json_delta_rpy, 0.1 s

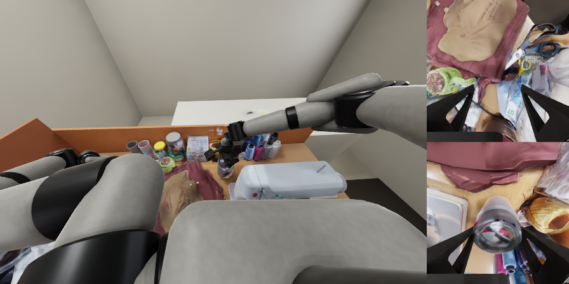R 430 -7 140, 0 -1 -100, 92 38 0, 83. L 326 433 125, -18 -39 -90, -82 56 -8, 90. Base. Camera 63 62 653, 70 -1 -72, -1 -100 0

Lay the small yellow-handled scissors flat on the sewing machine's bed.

{"right": {"position": {"x": -0.4, "y": 2.0, "z": -2.1}, "rotation": {"roll": 0.3, "pitch": 0.0, "yaw": 0.5}, "grip": 0.48}, "left": {"position": {"x": -0.4, "y": 8.4, "z": -3.8}, "rotation": {"roll": 2.2, "pitch": -1.8, "yaw": -2.4}}}
